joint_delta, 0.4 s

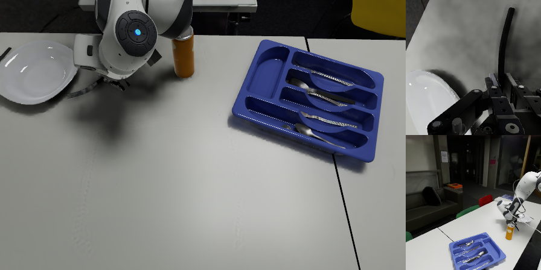R joints 27 41 -34 -121 -12 134 46, 451 -170 18, -39 -47 -79, 51 61 -61, 14. Camera 927 94 596, -45 1 -89, 0 100 1

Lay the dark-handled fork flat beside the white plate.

R499504499496500502503495
